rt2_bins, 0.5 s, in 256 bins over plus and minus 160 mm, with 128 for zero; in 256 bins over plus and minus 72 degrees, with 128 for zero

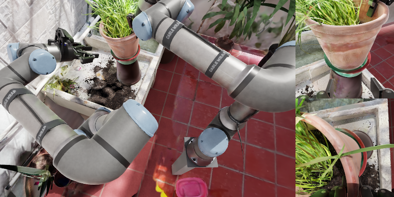R 477 33 524, 16 33 -93, -39 -85 -36, 16. L 404 238 487, 54 -65 -53, -77 -64 0, 61. Camera -183 -19 1080, 48 0 -88, -1 -100 -1

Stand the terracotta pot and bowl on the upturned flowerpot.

0 128 128 126 128 128 128 255 128 128 128 128 128 128 79
